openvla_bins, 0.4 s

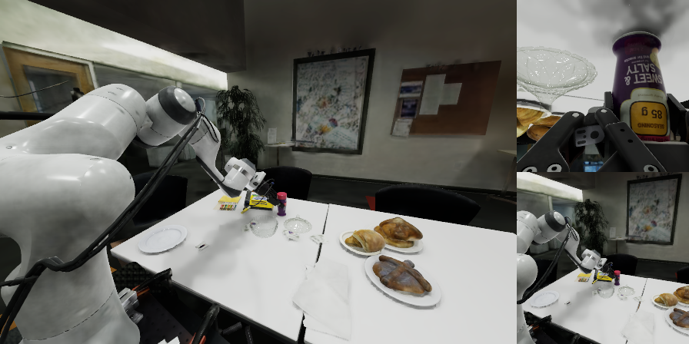R 121 164 951, 78 61 16, 4 -30 95, 51. Camera 494, -3 -96 -28

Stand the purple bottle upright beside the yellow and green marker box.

128 127 128 129 128 128 31
